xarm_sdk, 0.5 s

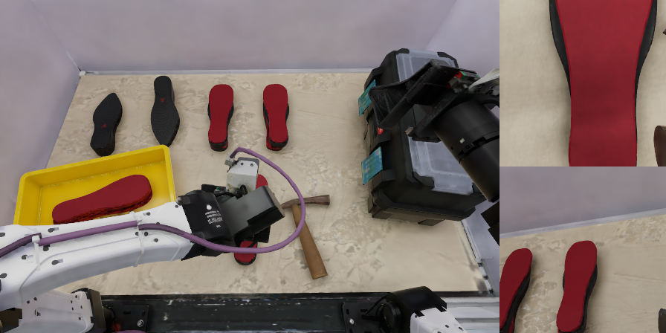R 301 -243 377, 98 17 -12, 13 -95 -29, 90. L 199 18 92, 58 -8 -81, -14 -99 0, 90. Camera 0 -7 694, 49 -1 -87, -1 -100 0
right.set_servo_cartesian([301.0, -242.9, 376.6, -112.4, -71.4, -59.0])
right.set_gripper_position(850)
left.set_servo_cartesian([198.7, 18.1, 92.1, -179.9, -35.6, -8.2])
left.set_gripper_position(850)

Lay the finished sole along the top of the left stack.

right.set_servo_cartesian([301.0, -242.9, 376.7, -112.4, -71.4, -59.0])
left.set_servo_cartesian([191.6, 0.8, 83.8, -180.3, -32.7, -8.1])
